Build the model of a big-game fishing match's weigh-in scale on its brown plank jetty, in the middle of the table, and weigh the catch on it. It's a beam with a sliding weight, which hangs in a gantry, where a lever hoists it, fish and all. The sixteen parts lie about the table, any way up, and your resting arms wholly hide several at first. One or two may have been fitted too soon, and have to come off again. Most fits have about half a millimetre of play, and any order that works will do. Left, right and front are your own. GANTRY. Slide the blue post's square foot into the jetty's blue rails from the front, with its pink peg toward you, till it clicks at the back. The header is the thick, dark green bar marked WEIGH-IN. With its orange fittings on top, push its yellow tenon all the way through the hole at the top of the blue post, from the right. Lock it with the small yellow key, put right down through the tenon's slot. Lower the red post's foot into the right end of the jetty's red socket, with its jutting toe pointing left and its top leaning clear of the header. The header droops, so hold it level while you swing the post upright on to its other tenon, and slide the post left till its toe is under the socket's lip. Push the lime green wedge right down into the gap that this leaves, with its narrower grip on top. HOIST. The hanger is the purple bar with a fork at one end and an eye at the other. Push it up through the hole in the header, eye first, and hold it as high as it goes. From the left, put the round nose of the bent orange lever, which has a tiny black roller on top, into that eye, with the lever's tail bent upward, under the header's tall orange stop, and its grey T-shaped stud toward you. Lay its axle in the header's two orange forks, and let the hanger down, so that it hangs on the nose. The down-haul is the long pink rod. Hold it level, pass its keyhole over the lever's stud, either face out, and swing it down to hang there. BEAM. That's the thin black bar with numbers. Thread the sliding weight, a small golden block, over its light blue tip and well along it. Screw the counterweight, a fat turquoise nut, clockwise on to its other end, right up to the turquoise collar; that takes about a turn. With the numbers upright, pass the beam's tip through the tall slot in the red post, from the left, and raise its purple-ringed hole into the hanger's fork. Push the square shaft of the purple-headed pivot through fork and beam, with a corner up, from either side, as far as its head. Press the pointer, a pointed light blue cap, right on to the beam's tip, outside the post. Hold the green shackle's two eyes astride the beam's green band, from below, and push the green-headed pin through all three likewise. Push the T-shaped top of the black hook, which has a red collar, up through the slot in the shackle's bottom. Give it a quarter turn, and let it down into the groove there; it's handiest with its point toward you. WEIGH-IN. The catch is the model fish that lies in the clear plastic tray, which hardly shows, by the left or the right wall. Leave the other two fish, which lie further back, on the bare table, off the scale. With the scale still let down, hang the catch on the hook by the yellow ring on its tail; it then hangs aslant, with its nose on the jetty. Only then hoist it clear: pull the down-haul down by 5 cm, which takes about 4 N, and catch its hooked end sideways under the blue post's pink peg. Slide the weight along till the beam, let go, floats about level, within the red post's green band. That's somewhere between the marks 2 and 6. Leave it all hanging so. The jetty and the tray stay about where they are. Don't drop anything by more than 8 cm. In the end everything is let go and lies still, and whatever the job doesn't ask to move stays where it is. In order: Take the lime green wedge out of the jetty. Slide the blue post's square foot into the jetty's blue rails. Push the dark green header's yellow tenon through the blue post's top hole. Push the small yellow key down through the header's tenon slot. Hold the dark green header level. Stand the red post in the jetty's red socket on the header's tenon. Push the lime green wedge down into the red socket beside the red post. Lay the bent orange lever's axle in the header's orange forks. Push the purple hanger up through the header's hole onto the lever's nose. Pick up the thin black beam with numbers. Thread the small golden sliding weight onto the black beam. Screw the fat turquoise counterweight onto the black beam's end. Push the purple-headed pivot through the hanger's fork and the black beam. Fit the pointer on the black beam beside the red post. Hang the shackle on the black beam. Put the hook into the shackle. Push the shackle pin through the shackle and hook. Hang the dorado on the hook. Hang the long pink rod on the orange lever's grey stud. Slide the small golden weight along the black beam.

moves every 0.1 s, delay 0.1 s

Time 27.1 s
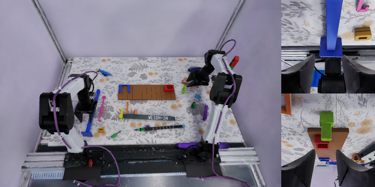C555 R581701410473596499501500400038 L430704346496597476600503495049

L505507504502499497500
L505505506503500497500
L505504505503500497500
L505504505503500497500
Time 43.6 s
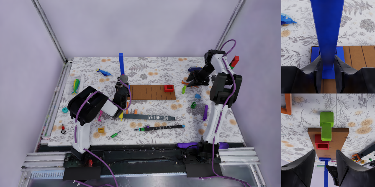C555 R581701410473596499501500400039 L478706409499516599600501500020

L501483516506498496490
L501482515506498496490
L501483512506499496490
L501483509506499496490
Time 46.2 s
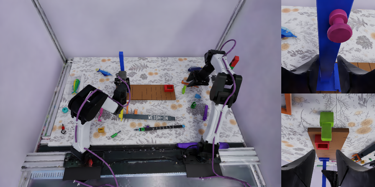C555 R581701410473596499501500400039 L478698415499507600600495502032

L497527487490501507500
L497527488490501507500
L498525489491501506500
L499518492493501505500
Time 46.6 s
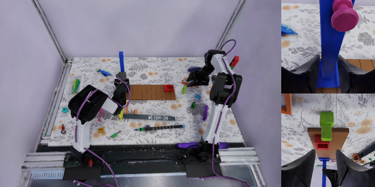C555 R581701410473596499501500400039 L477702413499511599600498502032

L499512495495500504500
L500507497497500502500
L500503499
hold
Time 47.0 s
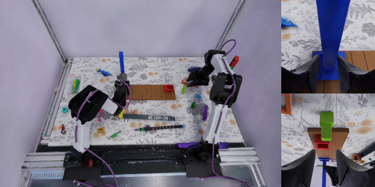C555 R581701410473596499501500400039 L477705412499516599600501501032

hold
L500498501
L500498501
L500498501
L500498501
hold
hold
L501498501
L501498501
L501498501
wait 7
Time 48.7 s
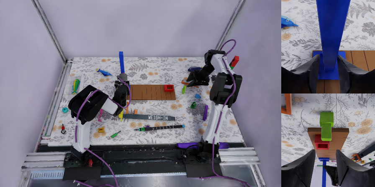C555 R581701410473596499501500400039 L477705412498516599600501502032

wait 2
R492500497503493499507 L500498486
R483500495505486498507 L500495471499500500500
R485499496505487498505 L499496471
R479495497509482497500 L506495473493502500500
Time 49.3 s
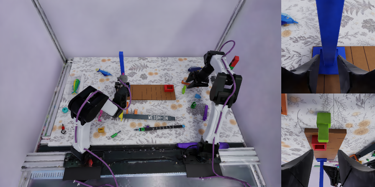C555 R579702408474596498507500400045 L478706406500517599600502500032

R478495497511479496500 L511499479486503501500
R476496494512475496500 L512509478477504503500
R474496495513473496500 L514513478472504504500
R474497495513472496500 L512513474469504504500
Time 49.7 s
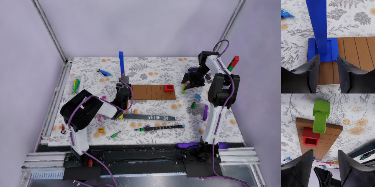C555 R571701405475597500527507404045 L482702402502527596600501498032

R475499494513472496500 L507516466467504505500
R477499494513472495500 L499516455465504506500
R477499493514472495500 L494512449464503507500
R479499494514473496500 L489506444465501507500
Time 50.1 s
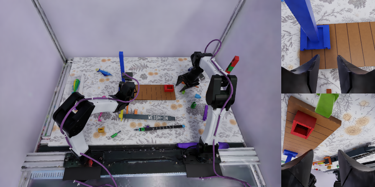C555 R563701401477597503551514415045 L485702395504550586600502494032

R480499494513474496500 L484501441466500507500
R486499499511479497500 L483502448472499506500
R486499499511479496500 L479506446471498506500
R484500496512477496500 L478509445469497506500
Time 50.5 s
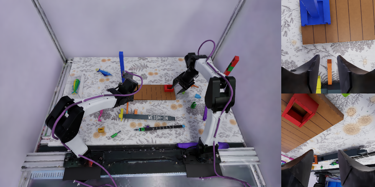C555 R558701397478597506568520430045 L484699384502569573600503494032

R481501492513474496500 L478512443467496506500
R479499492514472496500 L478512442466495505500
R480499494515472496500 L480520453471495504500
R481500495515473496500 L482528464476495504500
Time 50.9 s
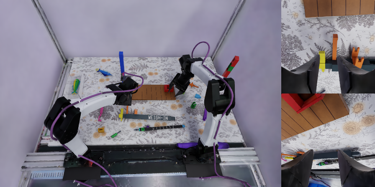C555 R552702392479597509584523450045 L480700372498584554600504496032

R482501494515473496500 L485526476482496503500
R482501495515472496500 L488523484487497503500
R482501495515472496500 L489518486489498503500
R482501496515472496500 L490514486491498503500
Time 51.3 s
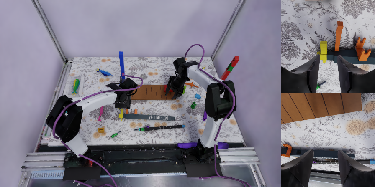C555 R547703387479597513594524475045 L480704370498588547600504497032

R483501495515472496500 L489513487491498503500
R483501495515472496500 L489513487492498503500
R484501495516472496500 L489513487492498503500
R484500496516473497500 L489513487492498504500
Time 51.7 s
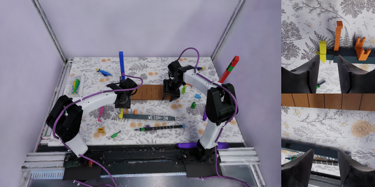C555 R542704381478596516597522503045 L480704369498589546600503498032

R484500496516473497500 L489512488492499504500
R483500497516473497500 L491509490494499503500
R483501497517472497500 L494505493496500502500
R483501497516472497500 L498501497
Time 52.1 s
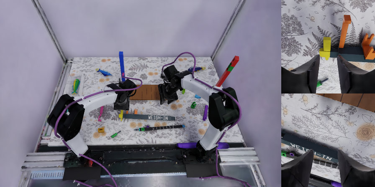C555 R538704376476595520594518530045 L477707366495592540600506499032

R484501497517473497500
R483500498517473497500 L501498501
R483500497517473497500 L502498502
R483499497517473498500 L502498502
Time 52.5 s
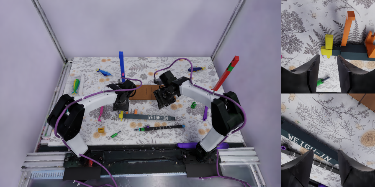C555 R535706371473593523583511555045 L477707366494592539600507499032

R484499497517473498500 L502498502
R484499497518473498500 L502498502
R483499497518473498500 L502498502
R482499497518473498500 L502498502
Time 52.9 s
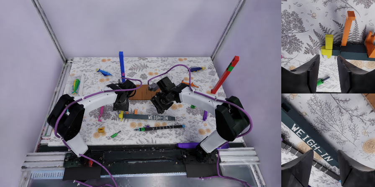C555 R532707365469591527567501575045 L477707366494592539600507499032

R482498497518474498500 L502498502
R482498497518474498500 L502498502
R483498497518474499500 L502498502
R483498497519474499500 L501498502
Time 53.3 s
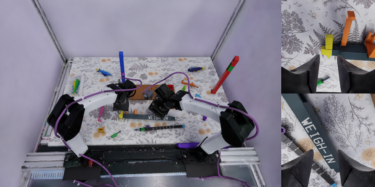C555 R529708360464589529545490588045 L477707366494592539600507499032

R483498497519474499500 L501499502
R482496496519474499500 L501499502
R481496497519475500500 L501499502
R481497497519476500500 L501499502
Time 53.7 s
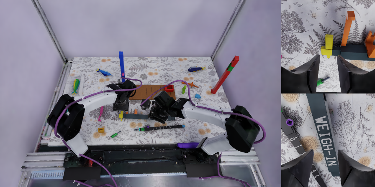C555 R527709355459586531522477595045 L477707366494592539600507499032

R483497501515482501500 L502499502
R483498506512488502500 L501499502
R484499511509493503500 L501499502
R484502511507495503500
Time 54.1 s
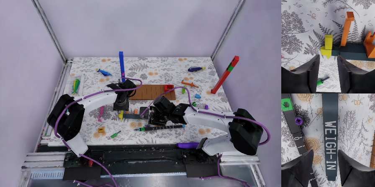C555 R525709354455583532508468594045 L477707366495592539600506499032

R485505510506496502500
R485508509505496501500
R485509508504497501500
R486508507504497501500
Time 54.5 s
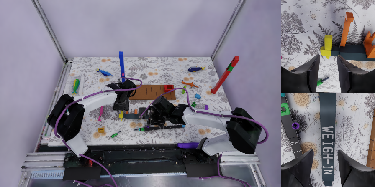C555 R523711355454582533505465594045 L477707366495592539600506499032

R488505506503498502500
R490503506503498502500
R491501505503498502500
R491502505503498501500
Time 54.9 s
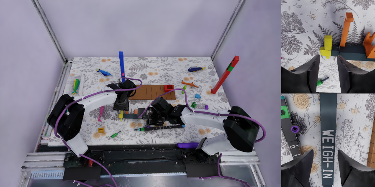C555 R522712355453582534505464593045 L477707366495592539600506499032

R492502504
R492502504
R493502504
R495501503
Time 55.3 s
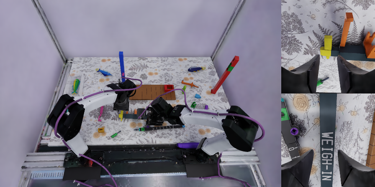C555 R521712356453581534504463593045 L477707366495592539600506499032

R497500502
hold
hold
hold
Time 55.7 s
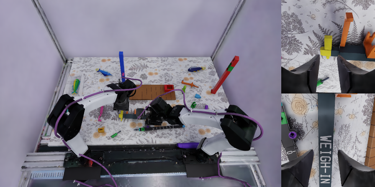C555 R520712356452580535504462592045 L477707366495592539600506499032

hold
R497506502
R494510505
R491513507499501500500
R492507506
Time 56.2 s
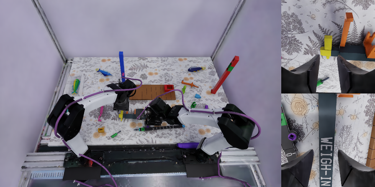C555 R519716357454582534503463593045 L477707366495592539600506499032

R491502507501501503500
R490499508502501504500
R490501508502501503500
R491503507
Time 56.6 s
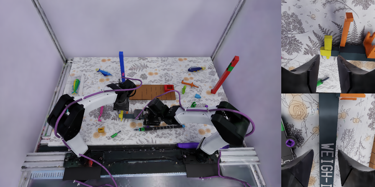C555 R518718358453581534503463593045 L477707366495592539600506499032

R491503507
R490502507
R491499507501501503500
R493498505
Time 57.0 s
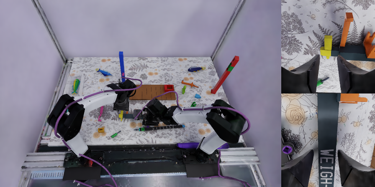C555 R516719359453581535504462592045 L477707366495592539600506499032

R495498503
R497499502
R497499502
R497499502
R497499501
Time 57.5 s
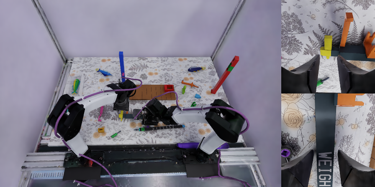C555 R516719360452580536504461592045 L477707366495592539600506499032

R498499501
hold
R499499500499500500460
R500499500499500500460
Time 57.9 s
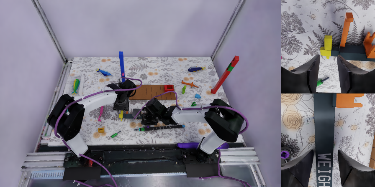C555 R515720360452580536504462592033 L477707366495592539600506499032

R500498500500500500468
R500497501500500500474
R500497501500500500473
R500497501500500500473
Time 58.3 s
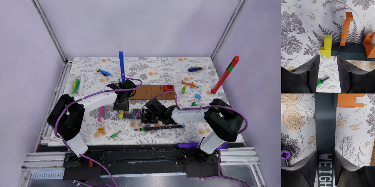C555 R515720360453581535504462593028 L477707366495592539600506499032

R500498501
R500498501
R499498501
R499498500
R499498500
hold
R500498501
hold
hold
R499498500
R499498500
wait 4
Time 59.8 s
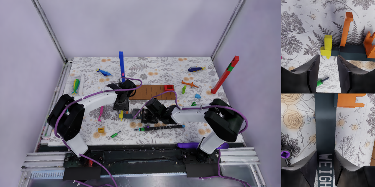C555 R515720360453581535504463593028 L477707366495592539600506499032

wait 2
R499499501
R499499501
R499499501
R499499501
R499499501
hold
R498499501
hold
L500506502
L500513505500501499500
L500512505
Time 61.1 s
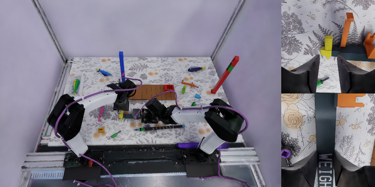C555 R515720360453581535504463593028 L477708367495592540600506498032

L499515505
L498517503499501498500
L498519501
L497517499
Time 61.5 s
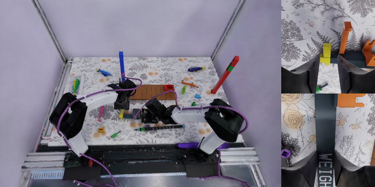C555 R515719360453581535504463593028 L477710370495591541600506499032

L499515498498502499500
L500514497498502498500
L500515497498502498500
L499517497497502498500
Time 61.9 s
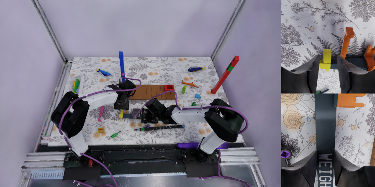C555 R515719360452581535504462593028 L477713371496591542600505498032

L499516496497502498500
L500513495497502498500
L500510494497502498500
L500508493497501498500
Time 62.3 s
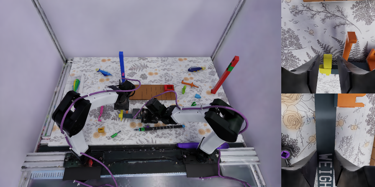C555 R515719360452581535504462592028 L477715372496590542600505498032

L500508493497501498500
L499508492496501499500
L499507493497501499500
L500504496
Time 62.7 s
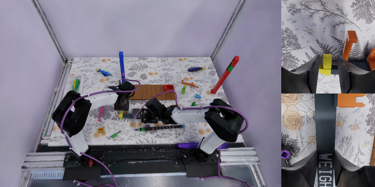C555 R515719360452581535504462592028 L477716371498591541600504497032

L500502497
hold
hold
L500499500500500500468
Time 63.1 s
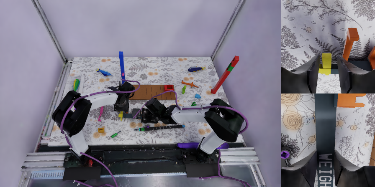C555 R515719360452581535504462592028 L477717370498592540600503496032

L500500501500500500468
L500500500500500500479
L500500500500500500486
L500499500500500500487
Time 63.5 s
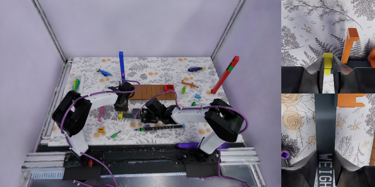C555 R515719360452581535504462592028 L477717370498592540600503496015

L500500500500500500487
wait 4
L500498502501500500490
L500497504502499499490
L500496507
L500495510
L501494511
L501493513
L502492515
L503491517
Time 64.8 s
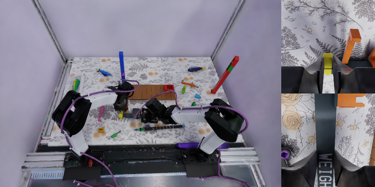C555 R515719360453580536505462592028 L477717371499592539600502497015

L502490518
R500501497 L502490518
R500502496 L501490518503499500490
R500502496 L501489519503499500490
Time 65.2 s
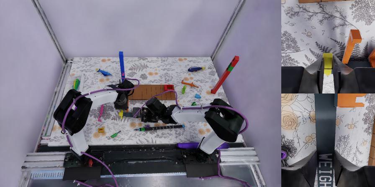C555 R515719361453580537507462592028 L477716373499592538600503495015

R500502496 L500500500500500500490
R500502496 L500500500
R500502496
R500502496
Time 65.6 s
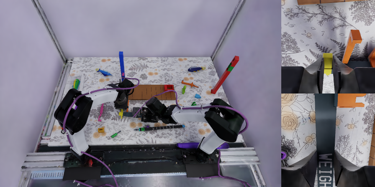C555 R515719361453580537507462592028 L477716373500593537600502494015

R500502497
R500502497
R500502497 L499497502
R500501497 L500496503503500500490
R500501497 L500495504504500500490
